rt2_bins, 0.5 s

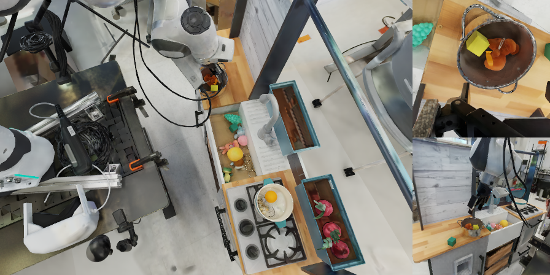R 658 144 135, 24 18 -95, -28 95 11, 88. Camera 450 -341 883, 11 30 -95, 93 -35 0

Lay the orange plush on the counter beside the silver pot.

0 134 131 114 127 126 128 114
